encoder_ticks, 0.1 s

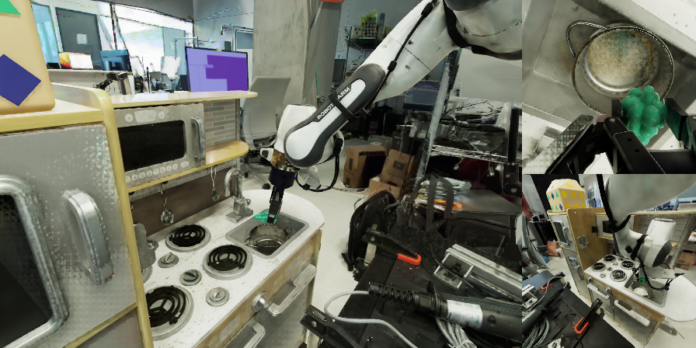R joints -42 67 27 -89 -36 153 -32, 667 -168 138, 13 10 -99, -55 84 1, 41. Camera 241 396 549, 60 -71 -36, -75 -66 3
1572,2809,2361,1040,1639,3784,1683,41

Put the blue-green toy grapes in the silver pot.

1559,2792,2358,1027,1631,3769,1658,1
